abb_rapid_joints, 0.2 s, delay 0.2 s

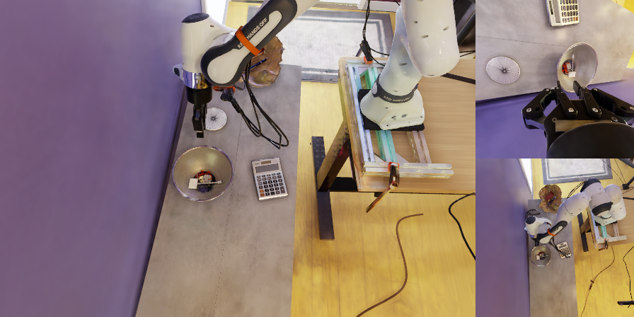R joints 6 27 5 -109 27 137 -7, 626 183 183, 2 36 -93, 2 93 36, 37. Camera 502 736 1058, 1 -46 -89, -100 -3 1
MoveAbsJ [6.3,26.5,4.9,-108.8,27.4,137.4,-6.8], vmax, fine, tool0;
g_MoveTo 36.9;

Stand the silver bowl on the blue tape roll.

MoveAbsJ [6.4,24.9,4.7,-110.2,27.1,136.6,-5.8], vmax, fine, tool0;
g_MoveTo 35.6;
